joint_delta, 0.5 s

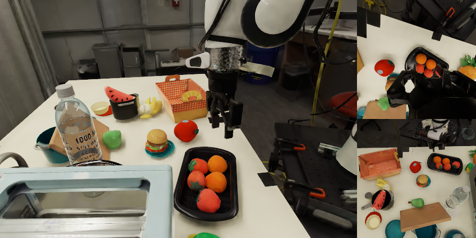R joints -7 -6 16 -150 14 142 -35, 408 86 131, -6 12 -99, -55 82 13, 66. Camera 398 568 439, 23 -84 -50, -97 -25 -2

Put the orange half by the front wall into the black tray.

R499501501508509490492499
